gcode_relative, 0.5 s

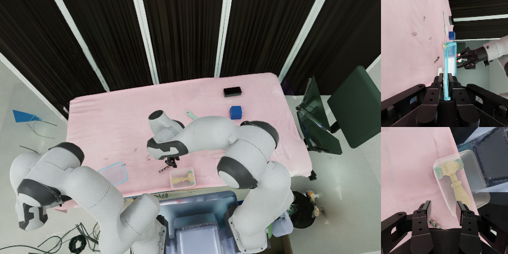R 306 76 115, -32 -16 -93, -90 35 25, 39. L 240 486 116, 31 -93 -19, 2 -19 98, 7. Camera -114 18 1243, 48 -3 -88, -11 -99 -2

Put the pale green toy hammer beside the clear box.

T1 G91 G1 X-33.2 Y6.9 Z1.8 A-5.4 B-6.2 C12.0 S38.8
T2 G91 G1 X0.0 Y5.4 Z-1.4 A0.1 B0.3 C0.2 S0.0
